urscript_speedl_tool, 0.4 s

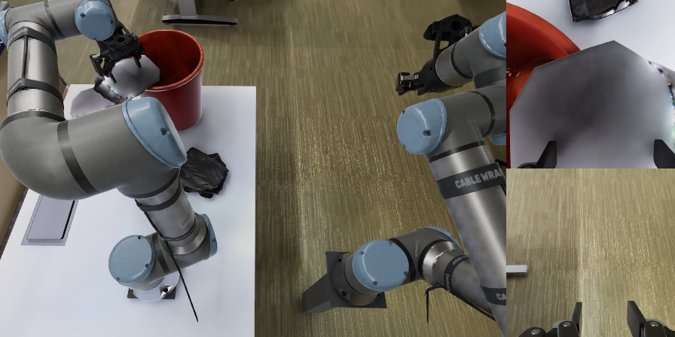R 391 566 530, 2 88 47, 100 -1 -4, 44. L -382 691 708, 0 100 0, -71 0 -70, 87. Camera 1763, 1 88 48, 100 -1 0

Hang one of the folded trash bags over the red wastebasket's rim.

speedl(in_tool([0.000, 0.000, 0.000, 0.00, 0.00, 0.00]), a=5) # right
rq_move(125) # right
speedl(in_tool([-0.001, -0.001, 0.012, 0.00, 0.00, -0.01]), a=5) # left
rq_move(38) # left
